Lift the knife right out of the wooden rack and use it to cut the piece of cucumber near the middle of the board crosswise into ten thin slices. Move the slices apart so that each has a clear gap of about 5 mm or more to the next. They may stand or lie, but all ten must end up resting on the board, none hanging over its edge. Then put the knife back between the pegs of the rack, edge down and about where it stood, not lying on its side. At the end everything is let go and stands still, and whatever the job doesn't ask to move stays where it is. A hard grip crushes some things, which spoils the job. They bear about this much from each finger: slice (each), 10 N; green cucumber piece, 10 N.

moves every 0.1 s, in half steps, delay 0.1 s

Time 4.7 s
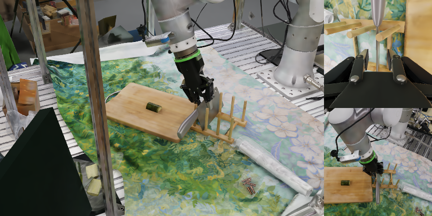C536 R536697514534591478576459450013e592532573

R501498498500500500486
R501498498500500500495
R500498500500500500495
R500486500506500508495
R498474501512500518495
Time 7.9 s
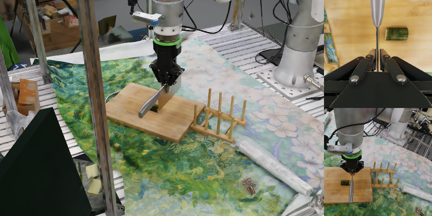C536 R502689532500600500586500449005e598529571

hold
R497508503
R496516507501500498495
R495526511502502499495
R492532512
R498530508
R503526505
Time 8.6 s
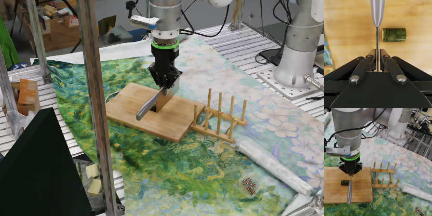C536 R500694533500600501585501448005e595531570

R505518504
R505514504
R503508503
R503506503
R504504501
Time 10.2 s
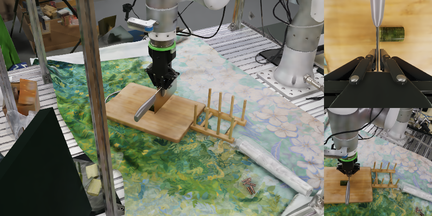C536 R496695536500600501586500449005e592533569

R430498543
R426496542
R427496540
R427498540
R435498534
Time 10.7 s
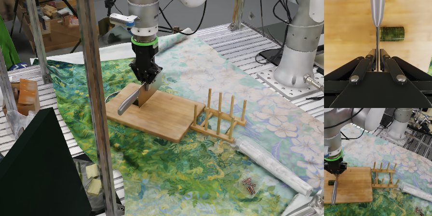C536 R481695546500600501586500449005e584537569

R444498530
R459498520
R472498513
R486498505
R496498501
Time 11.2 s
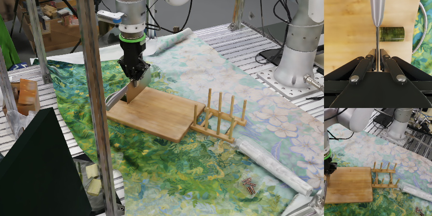C536 R472695550500600501585501448005e579540570

hold
hold
R505494497501500498495
R510490494
R505472495502500499495
R501458498505500497495
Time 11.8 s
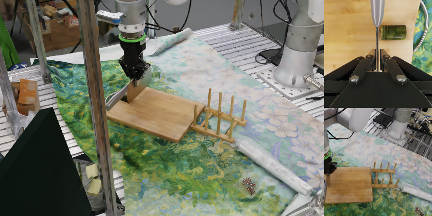C536 R474694551502600502585500448005e579541570

R479458507
R460464516504500501495
R447482533506500500495
R438498539505500497495
R448510531
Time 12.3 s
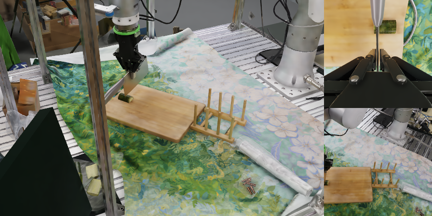C536 R468688555505600507586499449005e577542570

R458512524502502501495
R481508509
R493504502
hold
hold
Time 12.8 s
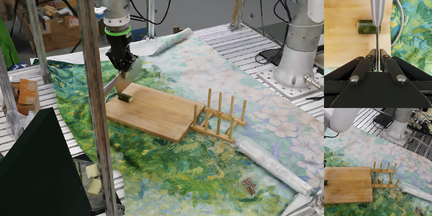C536 R463690558505600508585500448005e572546569

hold
R498504499
R498510499
R502508494
R503504490
R506502485
R507504483
R507504483
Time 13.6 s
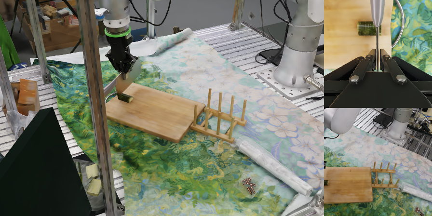C536 R463691557505600508585500448005e571547568

R506502487
R505502491
R504502495
R502500494
R502500494
R501500496
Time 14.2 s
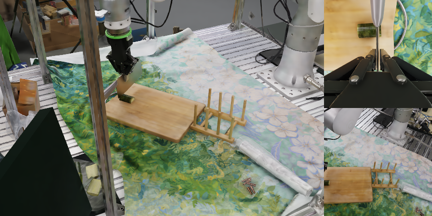C536 R464691555505600508585500448005e572547568

hold
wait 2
R502506499
R504514499
R508518500
R510520501
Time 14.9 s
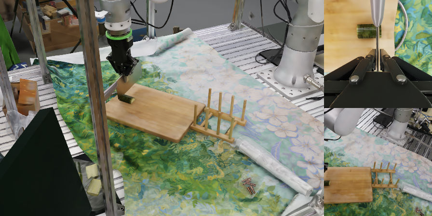C536 R464693555504600507585500448005e572547568

R517514498
R522506494
R519500493
R508496494
R495496503
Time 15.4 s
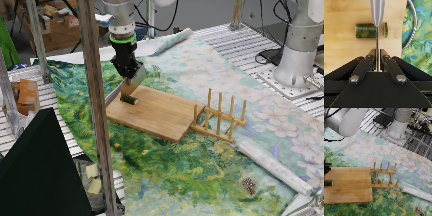C536 R467694554505600508585500448005e573546568

R487496509
R490482514
R498470516
R506468508
R508474500
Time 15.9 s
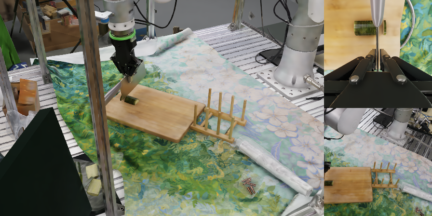C536 R467691555505600508586500448005e574545568

R513490497
R513502497
R507510498
R502514501
R501510496
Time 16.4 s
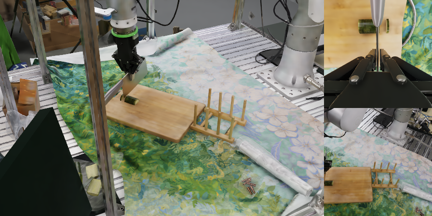C536 R469690554504600507585500448005e576543569

R506508493
R507504489
R505504489
R505504491
R502502492
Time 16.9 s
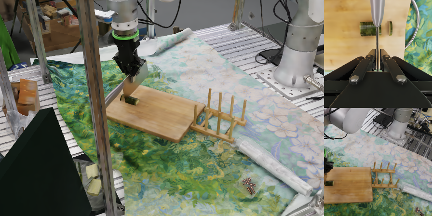C536 R470691552505600508585500448005e576543568

R503502497
hold
hold
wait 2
R500508500
R504516501
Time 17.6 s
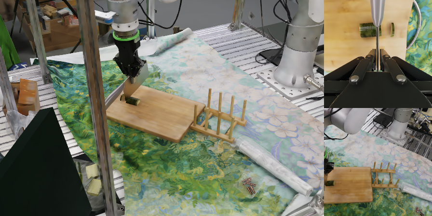C536 R470691551505600507585500448005e576543568

R508520502
R512524503
R519516499
R526508495
R519500493
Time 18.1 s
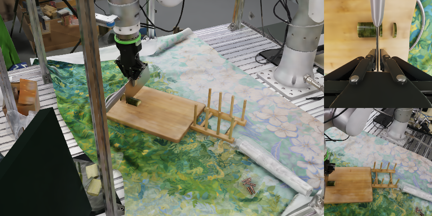C536 R473695551505600508585500448005e576543567

R508496492
R496496501
R488496507
R491482510
R499470512
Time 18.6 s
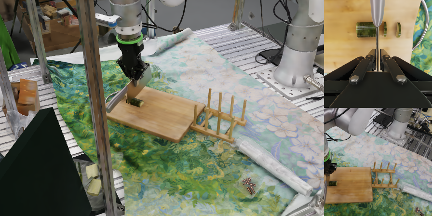C536 R473694551505600508586500448005e577542567

R505470505
R509476496
R514492495
R514502495
R509510498
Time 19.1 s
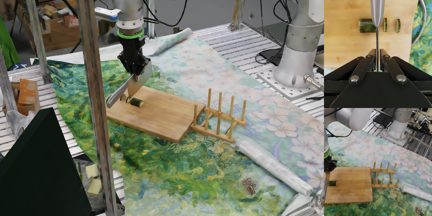C536 R475689551505600508585500448005e579540569

R502514499
R504510495
R507506491
R508504488
R508504488
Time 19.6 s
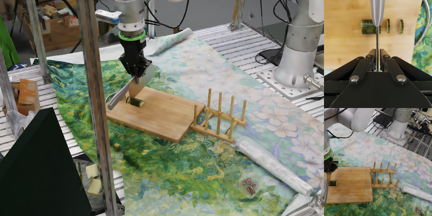C536 R476691550505600508585500448005e579540568

R505504489
R505504491
R502502494
hold
hold
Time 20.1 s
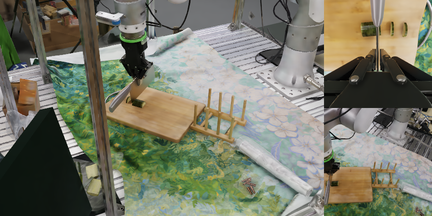C536 R476691548505600508585500448005e580540568

hold
R504508501
R507516504
R510522503
R514524504
R521514500
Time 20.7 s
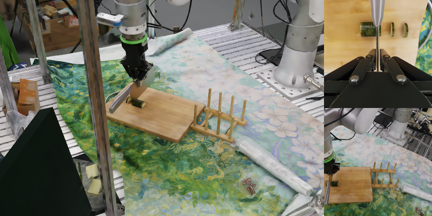C536 R477694548504600507585500448005e580540567

R526504497
R518498495
R510496494
R498496501
R488494507
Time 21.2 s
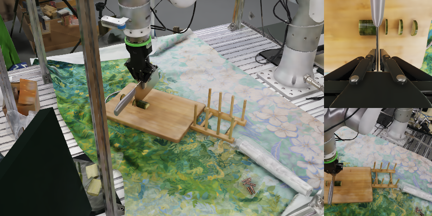C536 R481694547505600508585500448005e581539568

R490480508
R494470507
R502470501
R504474493
R510488492
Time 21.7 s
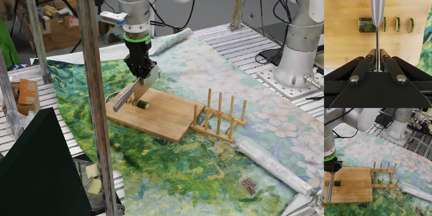C536 R480690548505600508585500448005e582538568

R512500493
R509510496
R502512499
R503510497
R506506493
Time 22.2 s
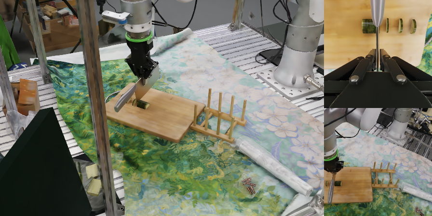C536 R481690547505600507585500448005e583538568

R508504488
R508504486
R508504488
R505504491
R503504497
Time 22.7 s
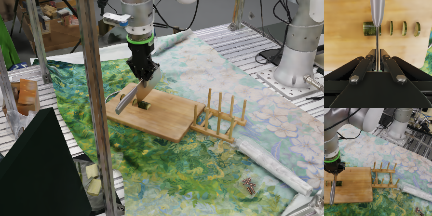C536 R482691544505600508585500448005e583538568

hold
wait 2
R503508503
R507516504
R511520505
R514522504
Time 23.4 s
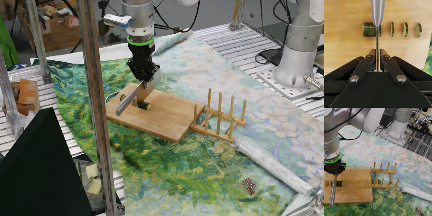C536 R483693544504600507585500448005e583538567

R519512499
R524500494
R518496495
R510496494
R496494501
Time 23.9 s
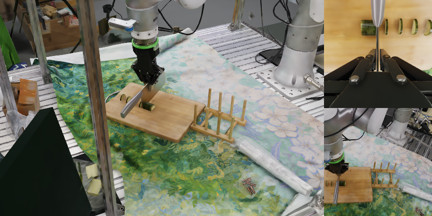C536 R487695544505600508585500448005e584537567

R488492505
R488478505
R493468504
R501468498
R504472493
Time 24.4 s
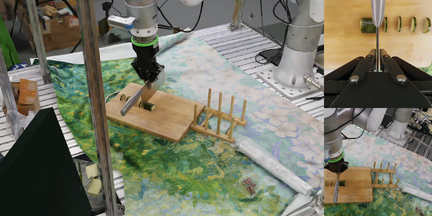C536 R487692545506600508585499448005e585537568

R508486492
R512498493
R509506496
R503510497
R502506494
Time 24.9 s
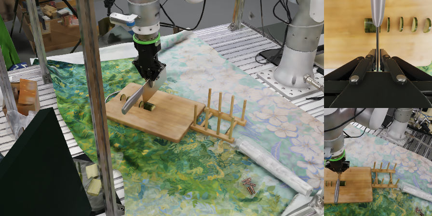C536 R488691543505600508585500448005e587535569

R505504491
R508504488
R508504486
R508504488
R507504489
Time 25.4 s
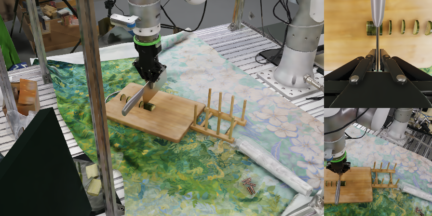C536 R489691541505600508585500448005e587536568

R504502495
R501502496
hold
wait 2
R504508501
R506514502
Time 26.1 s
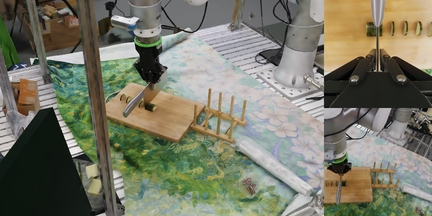C536 R489692540504600507585500448005e587536568

R512520503
R514522504
R519512499
R524502494
R519496493
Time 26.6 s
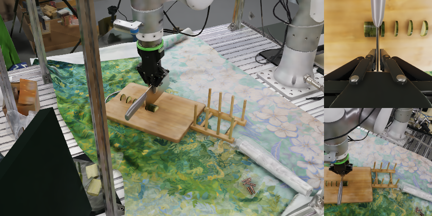C536 R492695540505600508585500448005e587536567

R512496495
R497494503
R488492507
R489478509
R493466509
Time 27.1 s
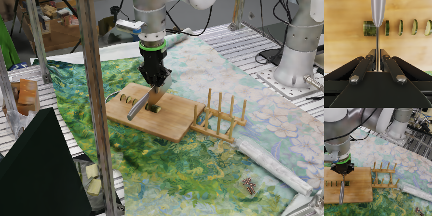C536 R493694540505600508586499448005e588535568

R499466502
R504472493
R508486492
R512498495
R507508498
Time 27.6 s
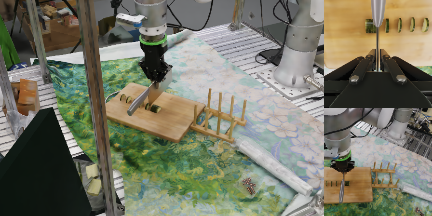C536 R494690539505600508585500448005e590533569

R502510501
R503508497
R506504493
R507502489
R506500487
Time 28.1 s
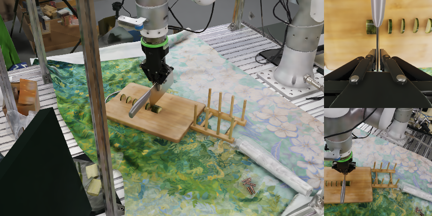C536 R495691539505600508585500448005e590534569

R505500489
R505502491
R502502494
hold
hold
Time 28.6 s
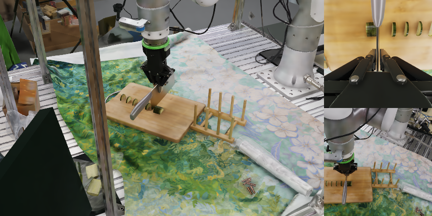C536 R496692536505600508585500448005e590534568

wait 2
R498492501
R495488503
R497484503
R497484503
R501490502
R508496500
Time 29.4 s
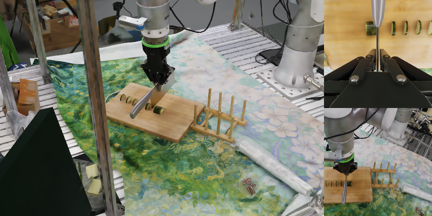C536 R495690537505600508585500448005e591533568

R510498501
R507500498
R502506499
R500510500
R505510497
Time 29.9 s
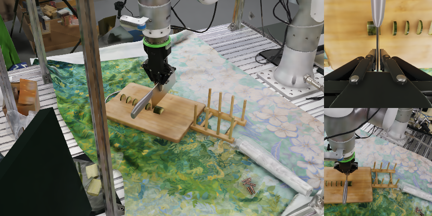C536 R496690536504600507585500448005e591533568

R508506494
R507504489
R509504488
R507504489
R507502491
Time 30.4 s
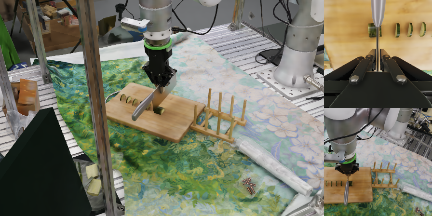C536 R497691534505600508585500448005e591533568

R504502495
hold
hold
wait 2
R503508503
R507516506
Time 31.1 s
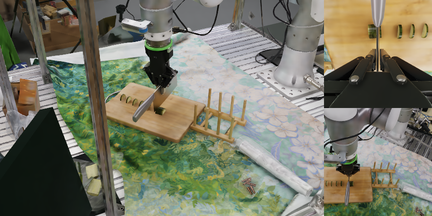C536 R497691533504600507585500448005e591533567

R512520508
R515522506
R520512501
R526502497
R520496495
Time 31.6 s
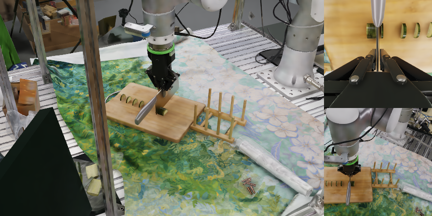C536 R501695534505600508585500448005e591533567

R511496497
R497494503
R490494508
R491480510
R496466514
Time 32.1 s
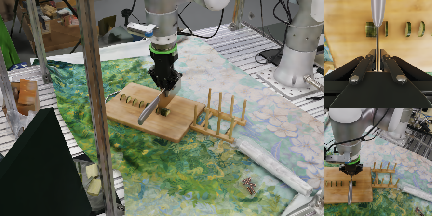C536 R502694534505600508586499448005e593532568

R503466505
R505472495
R510488494
R514500495
R509508498
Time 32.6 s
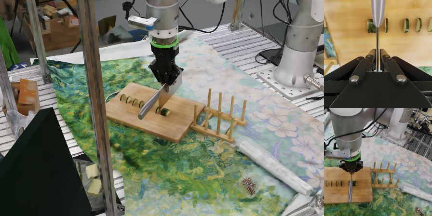C536 R503690534505600508585500448005e595531570

R504512499
R503508497
R508506494
R507502489
R508502488
